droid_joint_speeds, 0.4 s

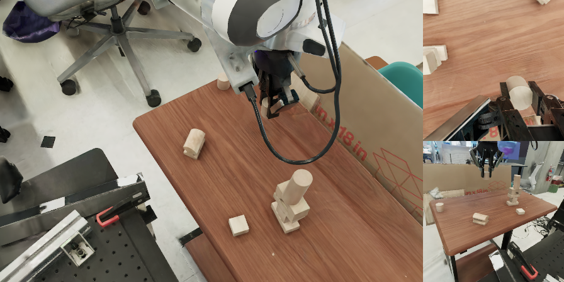R joints 11 19 -1 -113 -3 133 24, 602 110 148, 1 -2 -100, 19 98 -2, 29. Camera 274 -253 733, 28 49 -82, 87 -50 0

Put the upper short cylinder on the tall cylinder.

[-0.14, -0.18, -0.09, -0.16, 0.02, -0.01, -0.23, 1.00]
